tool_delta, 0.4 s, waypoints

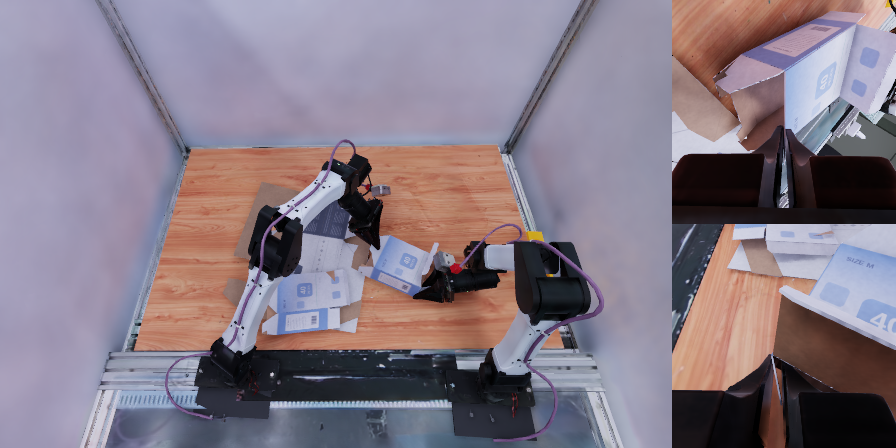R 198 917 355, -97 23 -5, -4 8 100, 8. L 95 863 478, 63 71 -32, 64 -70 -31, 2. Camera 953, -2 85 53, 100 2 0

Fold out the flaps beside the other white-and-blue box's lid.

R501496497484497505498 L499500499499499500498
